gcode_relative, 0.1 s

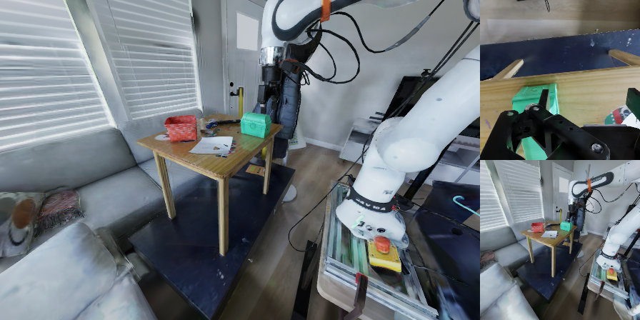R 423 -33 140, -5 3 -100, 11 99 3, 87. Camera 190 599 302, 43 -74 -52, -86 -51 1

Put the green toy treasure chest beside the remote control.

G91 G1 X10.7 Y-9.4 Z1.4 A-0.1 B-0.5 C0.8 S87.4
